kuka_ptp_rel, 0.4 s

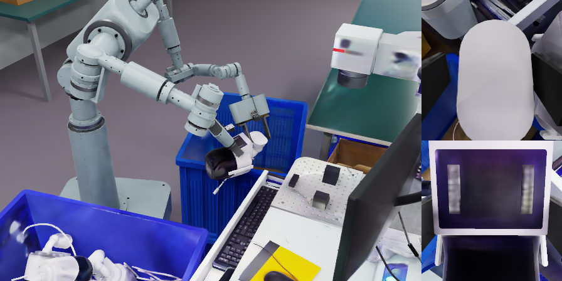R joints 27 76 -16 -105 29 64 78, 443 -74 577, 51 30 -80, 51 -86 0, 88. L joints -153 -100 139 -93 -6 76 9, 544 -20 586, 37 -46 -81, -86 -50 -11, 76. Camera 515 -1621 1666, -9 82 -56, 99 11 0

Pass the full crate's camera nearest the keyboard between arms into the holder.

R: PTP_REL {A1 0.14, A2 0.05, A3 0.01, A4 -0.02, A5 0.16, A6 0.28, A7 0.05}
R: GRIP(59.6)
L: PTP_REL {A1 0.41, A2 2.82, A3 -0.43, A4 -11.82, A5 -1.45, A6 9.43, A7 -0.89}
L: GRIP(75.4)
